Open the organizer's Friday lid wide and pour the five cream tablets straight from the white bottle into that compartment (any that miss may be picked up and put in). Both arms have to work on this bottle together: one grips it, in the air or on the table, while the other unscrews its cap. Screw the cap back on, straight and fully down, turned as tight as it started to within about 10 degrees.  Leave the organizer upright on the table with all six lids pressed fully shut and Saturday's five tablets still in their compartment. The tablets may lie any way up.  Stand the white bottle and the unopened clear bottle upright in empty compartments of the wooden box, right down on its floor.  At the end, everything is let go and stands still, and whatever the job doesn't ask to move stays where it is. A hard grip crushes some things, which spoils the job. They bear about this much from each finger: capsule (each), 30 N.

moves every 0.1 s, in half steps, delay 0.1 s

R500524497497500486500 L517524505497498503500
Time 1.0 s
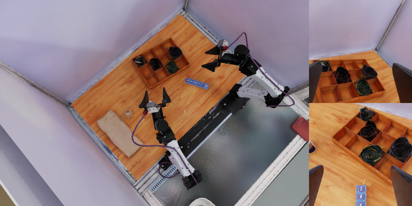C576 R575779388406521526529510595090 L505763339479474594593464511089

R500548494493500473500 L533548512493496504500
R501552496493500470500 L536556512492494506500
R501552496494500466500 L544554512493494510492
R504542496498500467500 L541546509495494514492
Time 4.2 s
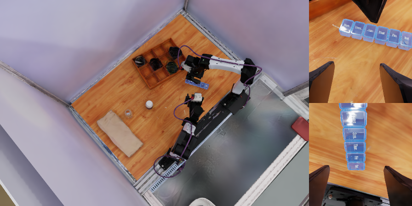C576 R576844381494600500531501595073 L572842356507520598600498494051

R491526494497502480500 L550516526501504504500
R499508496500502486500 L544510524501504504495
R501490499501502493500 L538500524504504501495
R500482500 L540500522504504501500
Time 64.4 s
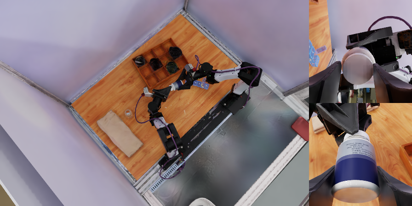C576 R540819360408500461462521590050 L530820361537502593500400502038

hold
hold
hold
R500498500497502500522
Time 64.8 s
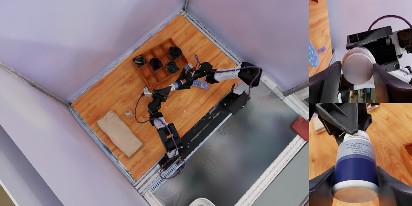C576 R540818360408501461462523590050 L530820361537502593500400502038

R500500500497502500522
R500500500501500501519
R503508503511500503500 L480510500490494490490
R501508504514502505500 L475514500487490487490
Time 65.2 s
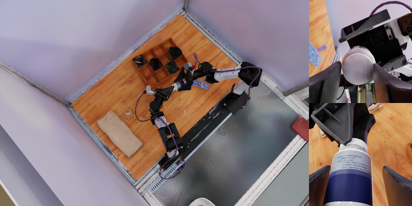C576 R539817359408500461463531588070 L534818361542499591507400496038

R501508504514502505500 L476514502486492486490
R501508504514502505500 L480512500487492487490
R503508503513502504500 L489512500489496489490
R503508503510500504500 L497508500491498492490
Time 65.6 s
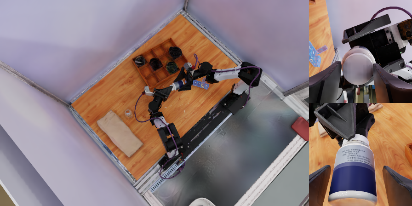C576 R539817360408500461463527589070 L532819361539501592503400500038

R531512508506498500500 L487510496491500494490
R560516516501496496500 L474514492490500499490
R565516516499496493500 L473512490492502500490
R571506530499506493495 L477500503495504517490
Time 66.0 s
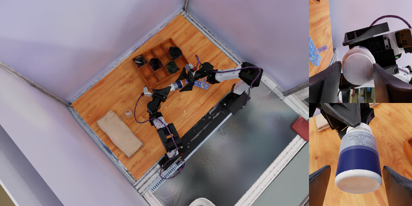C576 R545820361408502462463525590070 L527821360537505593499400506038

R573512534500514489495 L489486520498510534490
R570524532498516484495 L495480523500510540490
R568532533500526477491 L499480527498512548490
R568540533501532473491 L502496527492512551490
